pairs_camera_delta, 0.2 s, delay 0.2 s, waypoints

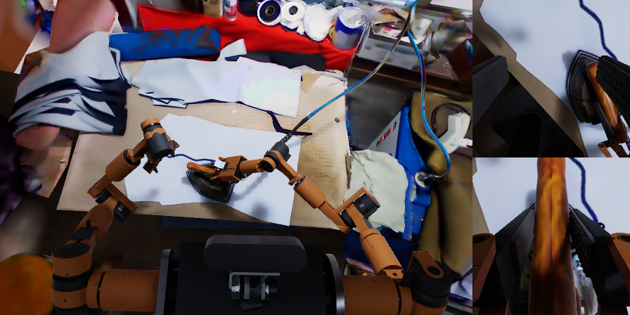R -103 52 1354, -62 9 78, 33 -87 36, 31. L -254 19 1240, -9 32 94, 67 -68 29, 72. Camera 1380, 0 -39 -92

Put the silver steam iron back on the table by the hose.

R: position x=+5 y=-7 z=-19 rotation rx=+0.3 ry=-0.5 rz=+0.4 grip=-31 | L: position x=+0 y=+0 z=+0 rotation rx=-0.1 ry=+0.0 rz=-0.1 grip=+1
